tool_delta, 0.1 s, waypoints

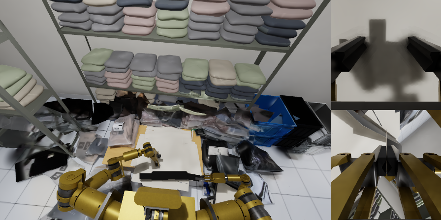R 311 1303 349, -93 35 9, -30 -61 -73, 1. L -24 1408 526, 26 97 2, 4 1 -100, 70. Camera 1418, 2 76 65, 100 -3 0

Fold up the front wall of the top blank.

R490480505494495551499 L498501500500500500498
